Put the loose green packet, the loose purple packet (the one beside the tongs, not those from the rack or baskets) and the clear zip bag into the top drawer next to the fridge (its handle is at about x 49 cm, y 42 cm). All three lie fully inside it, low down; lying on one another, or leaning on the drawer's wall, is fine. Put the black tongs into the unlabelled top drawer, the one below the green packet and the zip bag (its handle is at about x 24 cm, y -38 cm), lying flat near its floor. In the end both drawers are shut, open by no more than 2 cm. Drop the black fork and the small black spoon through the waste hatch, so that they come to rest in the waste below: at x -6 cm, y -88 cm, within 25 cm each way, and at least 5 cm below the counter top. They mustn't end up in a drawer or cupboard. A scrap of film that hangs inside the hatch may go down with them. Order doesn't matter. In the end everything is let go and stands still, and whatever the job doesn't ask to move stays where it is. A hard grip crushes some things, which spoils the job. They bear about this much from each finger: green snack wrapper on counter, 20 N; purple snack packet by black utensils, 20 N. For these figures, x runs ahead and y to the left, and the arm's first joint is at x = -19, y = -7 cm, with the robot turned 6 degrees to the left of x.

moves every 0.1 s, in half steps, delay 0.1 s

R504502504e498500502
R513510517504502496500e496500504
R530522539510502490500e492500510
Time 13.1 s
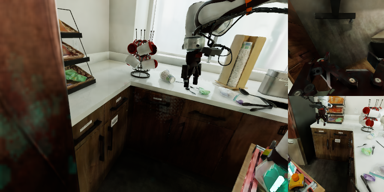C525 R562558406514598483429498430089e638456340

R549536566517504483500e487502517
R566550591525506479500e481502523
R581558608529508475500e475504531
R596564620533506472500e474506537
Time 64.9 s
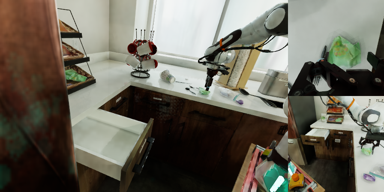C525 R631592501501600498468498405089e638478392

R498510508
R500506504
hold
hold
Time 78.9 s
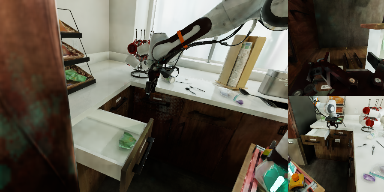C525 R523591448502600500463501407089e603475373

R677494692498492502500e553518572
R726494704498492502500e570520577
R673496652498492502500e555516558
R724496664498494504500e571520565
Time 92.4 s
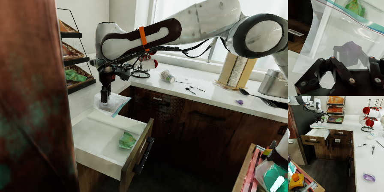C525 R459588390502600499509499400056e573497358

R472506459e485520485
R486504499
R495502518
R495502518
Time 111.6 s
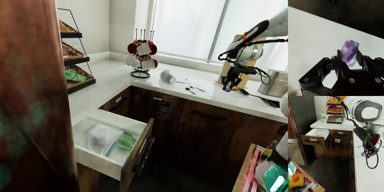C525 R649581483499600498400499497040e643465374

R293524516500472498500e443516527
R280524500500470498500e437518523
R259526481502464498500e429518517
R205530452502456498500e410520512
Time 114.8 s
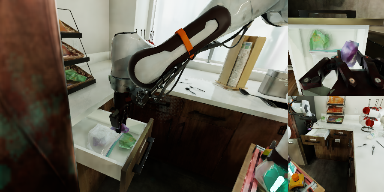C525 R485594362502600498468499405040e590474346

hold
hold
R502496502
R504496502
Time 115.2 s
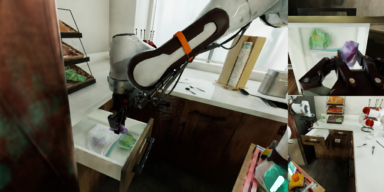C525 R484595362501600500467500406040e589475346

R504498500
R504498498
R504498498
R504498498
R504498498
R504498498
R504520498
R504542498
R504568500
R502588500
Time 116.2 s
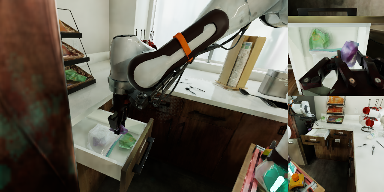C525 R484598362501600500467500406040e588476346

R500600500
R498602500
R496600502
R496596502
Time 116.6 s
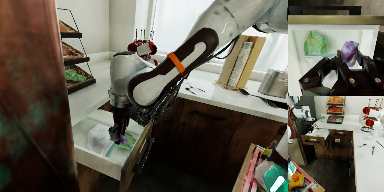C525 R485611362501600500467500406040e583481346

R496594504
R494594504
R492590504
R490588506
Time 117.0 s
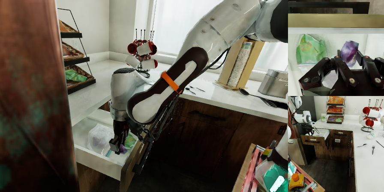C525 R486623361502600499467500406040e579486347

R488574507
R486562507
R486542507
R486524507
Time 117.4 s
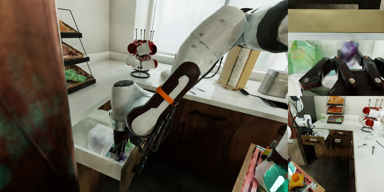C525 R486634361502600499467500405040e574492348

R488510507
R490504506
R492502506500502502516
R494502506500502500516
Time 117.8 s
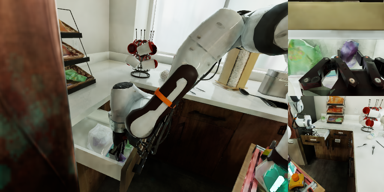C525 R485634361501600499467500405042e574493348

R494486506500502500513
R496468506
R498448506
R502430504
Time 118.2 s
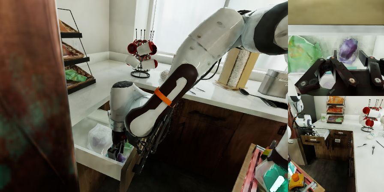C525 R483632362500600500467500405056e575491348

R510424504
R514424501
R520446501
R522470499
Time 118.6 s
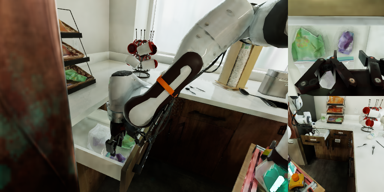C525 R481621362499600500467500406056e577488347

R524488499
R524498499
R522500499
R520498499
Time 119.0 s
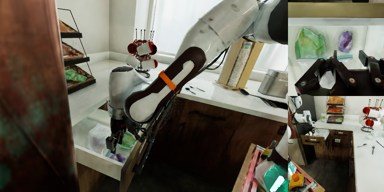C525 R483621362499600500467500406056e579486347

R516496499
R512494501
R506494502
R504496502
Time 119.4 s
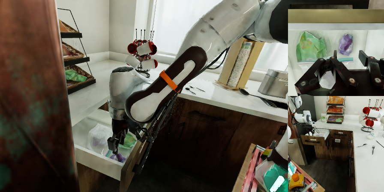C525 R484620362501600500467500406056e579485347

hold
hold
hold
hold
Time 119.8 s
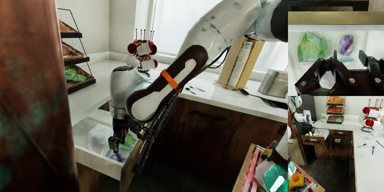C525 R485620362501600500466500406056e580484347

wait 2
R496502498
R496502498
R496502498
R496476498500500506505
R496452498502500510505
R502424498505500516509
R510406498507500520505
R536412494509500522511
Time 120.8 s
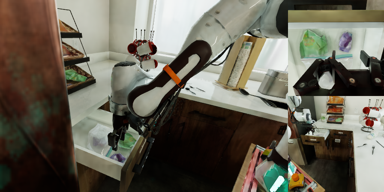C525 R484612363496600501466499406066e584480346

R562422491509500524507
R588450488509500524512
R604472487509500522507
R610484487509500522505
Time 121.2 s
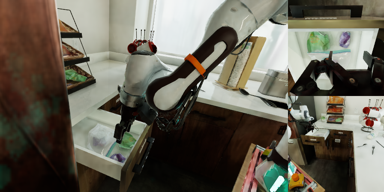C525 R491604362486599505466500406080e594471345

R612494487507500522508
R610500487507500522508
R604502487507500522507
R580526490505500518500
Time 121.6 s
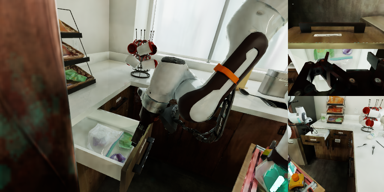C525 R507605361477597509467501406088e602466343

R558546491501500512500
R526566497498500508500
R500580506
R476572511
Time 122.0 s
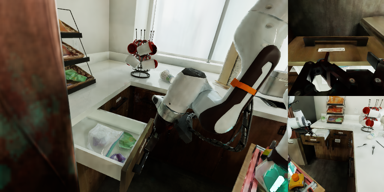C525 R516612360473596509466500406088e602466342

R463562516
R451540516
R443524521
R441514521
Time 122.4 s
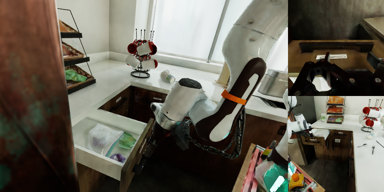C525 R514619361474596509466500406088e596470343

R441510519
R435510521
R429510523502498504500
R411510532504498506500
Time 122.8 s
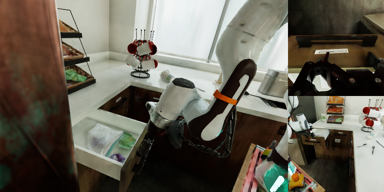C525 R508619363472596509466499406088e593472344

R392510541504498510500
R382510548504496510500
R374512552505496512500
R372512556505496512500
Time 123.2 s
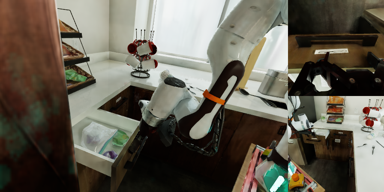C525 R499619366469595510466499406088e589475346

R374512556505498512500
R375512558506498510500
R375512558506498510500
R376512554504498510500
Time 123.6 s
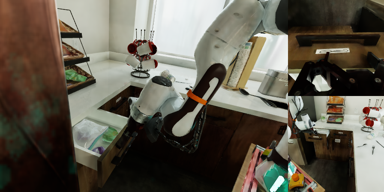C525 R483619373465593512466500406088e583482349

R376514554505498512500
R374514556505498512500
R376514556505498512500
R376514556504498510500
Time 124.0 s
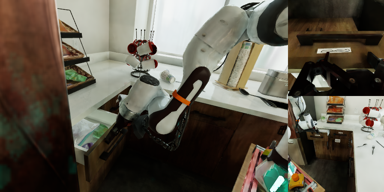C525 R470620378461591514466500406088e577489352

R374514556504498510500
R376514554503498512500
R376516554503498512500
R376516556503498512500
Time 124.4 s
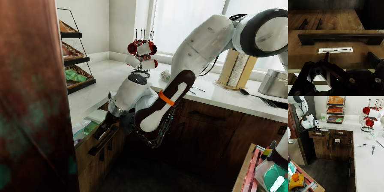C525 R456620384457589515466500406088e573497355

R378516556505498512500
R380516552505498512500
R384516549503498512500
R398514541502498510500
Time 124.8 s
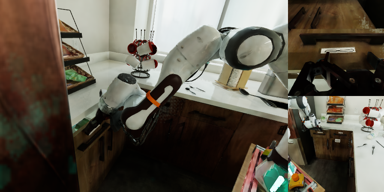C525 R445620389454587517466500406088e569506358

R412514536500498508500
R433514527500498506500
R451514518
R497490514
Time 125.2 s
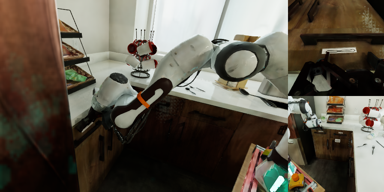C525 R435620393452586518465500406088e567513360

R537466510
R573440511
R602418507
R618400505
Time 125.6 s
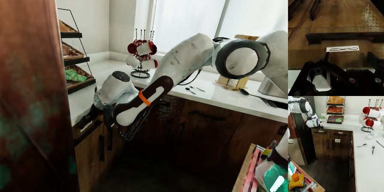C525 R438617396450585518465499406088e568510360

R626388502502494498500
R622384502502494496500
R616386501500494496500
R586420494500494498500
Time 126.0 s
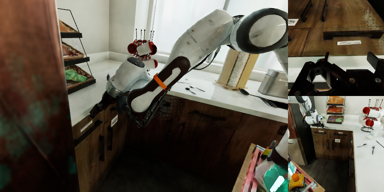C525 R453599399450585518464499407088e579491361

R562456491500492498500
R537488486500492496500
R521504485500494498500
R512506489500494498500
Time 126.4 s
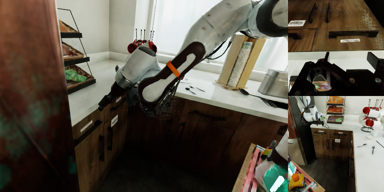C525 R460593399451585518465499406088e585483361

R506504494
R502498496
R500496500
R500494500
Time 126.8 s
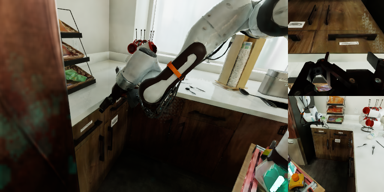C525 R461594398451586517467500406088e586482361

R500496500
hold
hold
hold
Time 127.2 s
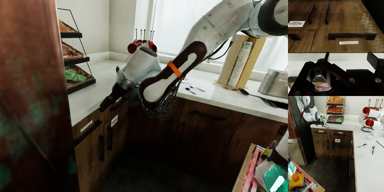C525 R461593398451586517467500406088e586482361

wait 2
R505502522502502498500e500502504
R524502581504506494500e505504522
R558504669507512484500e514508545
R608506765511518473500e527514573
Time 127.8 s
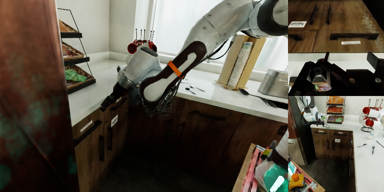C525 R464594406453586518465501406088e588482364

R588504720509516478500e521512559
R630502762507518472500e530518575
R686506794502520464500e540524586
R645506728501516470500e529524569
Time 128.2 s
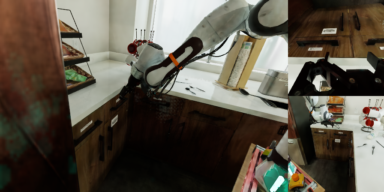C525 R486593446467591526457510410088e594482374

R707504767497518468500e544530586
R638510674495512476500e525530561
R712508710489514472500e546536576
R649510647491510480500e527532557
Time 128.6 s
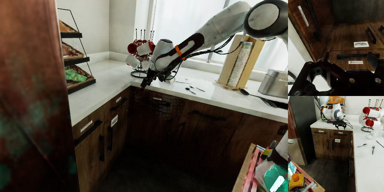C525 R513592477481594527451514414088e602483383

R737502683485514477500e555536574
R670504630489510482500e537532554
R751498650481512479500e563536567
R675500604485508485500e540534550
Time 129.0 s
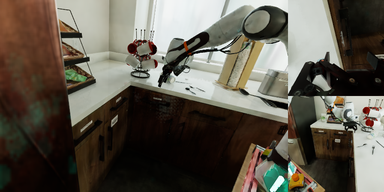C525 R551591502493598521447514416088e612485392

R746494613479512485500e565538559
R795488604475512487500e585540560
R730492579480510491500e564536549
R743488567480508495500e574538547
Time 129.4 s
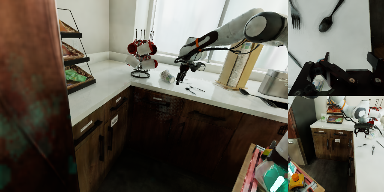C525 R592588516500599510443508418088e624487398

R724490544480506497500e570538541
R702490529480506497500e564536537
R653494521484506499500e547534530
R583500518490504498500e523532525
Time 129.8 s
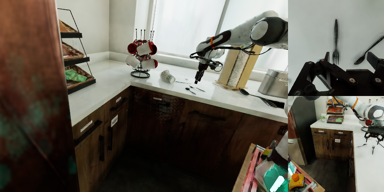C525 R622586519500600502441502420088e634488401

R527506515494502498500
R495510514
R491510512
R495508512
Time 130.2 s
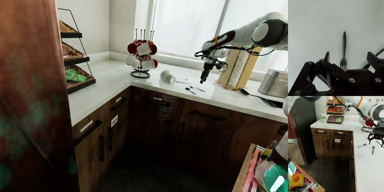C525 R629585520499600500440499420088e638489403

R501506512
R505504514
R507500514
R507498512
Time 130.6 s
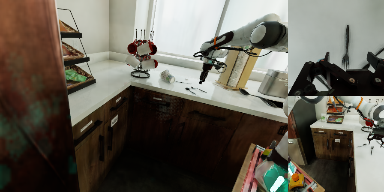C525 R628587521499600498441498419088e637491404

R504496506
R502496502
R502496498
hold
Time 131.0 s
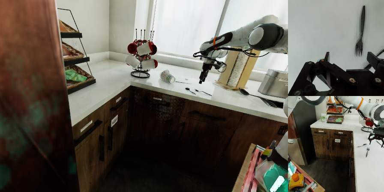C525 R629586522500600499440499420088e637492405

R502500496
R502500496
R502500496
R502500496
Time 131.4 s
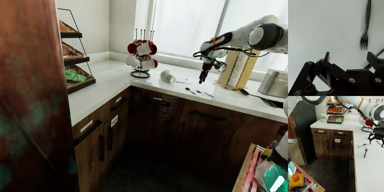C525 R629586522500600499439499420088e637492404

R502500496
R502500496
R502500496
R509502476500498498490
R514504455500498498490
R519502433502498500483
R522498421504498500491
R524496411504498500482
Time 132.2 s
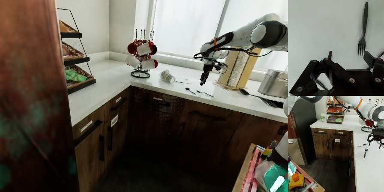C525 R631588516501600497439499421068e637488401

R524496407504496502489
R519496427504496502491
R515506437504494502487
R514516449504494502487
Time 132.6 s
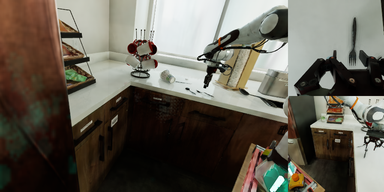C525 R633589506501600497438498421055e638480395

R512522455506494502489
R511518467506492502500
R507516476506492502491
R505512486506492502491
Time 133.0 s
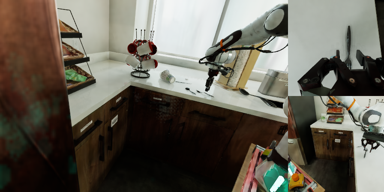C525 R635593500501600497438498421042e638478393

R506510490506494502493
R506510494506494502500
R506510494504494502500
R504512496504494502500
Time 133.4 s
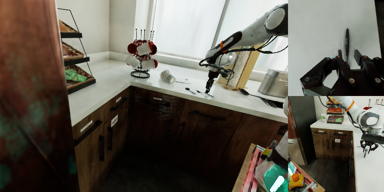C525 R635595499501600497438498421035e639477392

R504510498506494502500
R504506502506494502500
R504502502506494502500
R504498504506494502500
